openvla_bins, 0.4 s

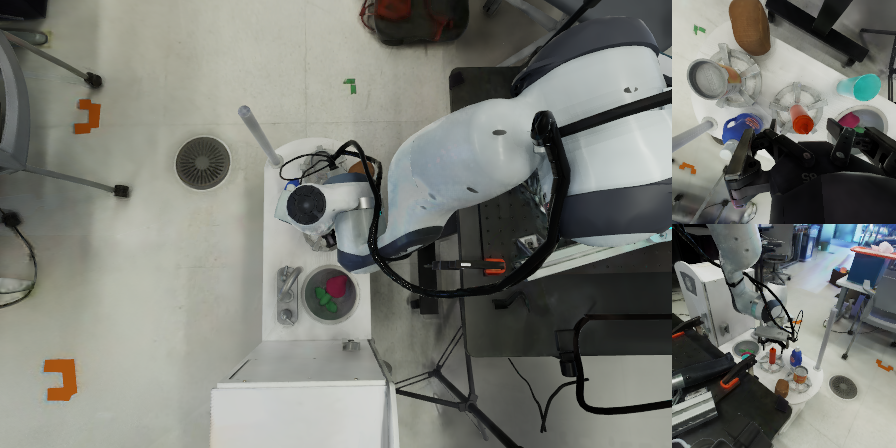R -32 -2 951, 6 9 99, 46 88 -11, 87. Camera 1035, 0 -13 -99

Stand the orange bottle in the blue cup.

130 128 129 128 128 128 138
